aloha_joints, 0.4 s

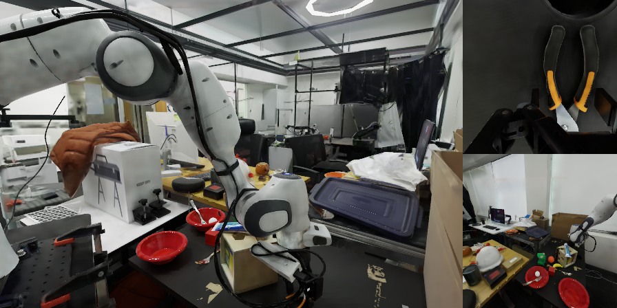R joints -18 70 -2 -84 -4 161 -17, 640 -238 20, 8 -9 -99, 0 100 -9, 62. Camera 205 -571 519, 55 82 -19, 83 -56 -2
[-0.318, 1.226, -0.037, -1.466, -0.063, 2.807, -0.294, 0.70]

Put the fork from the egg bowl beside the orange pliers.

[-0.327, 1.238, -0.030, -1.459, -0.063, 2.844, -0.306, 0.77]
